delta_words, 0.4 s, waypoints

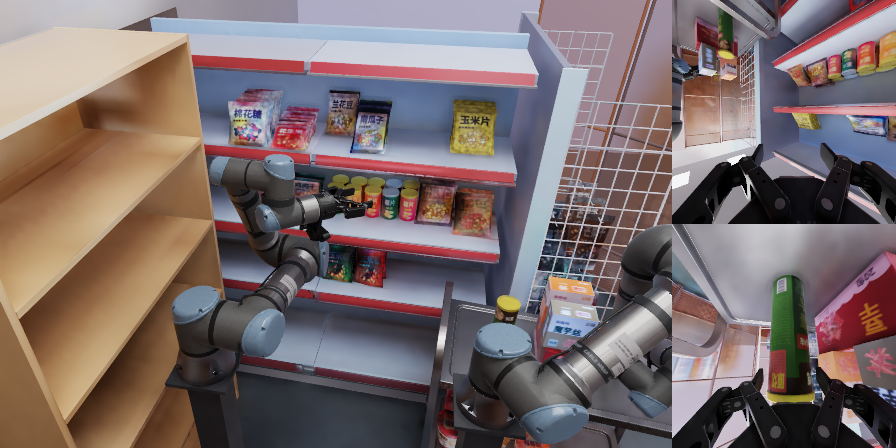R 874 1081 1078, 4 46 89, -100 1 4, 82. L 78 712 1249, 83 11 54, -54 0 84, 88. Camera 1272, 0 54 84, 100 0 0

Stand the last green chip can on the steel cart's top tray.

R up 5 near 4 open 1 L right 0 close 1
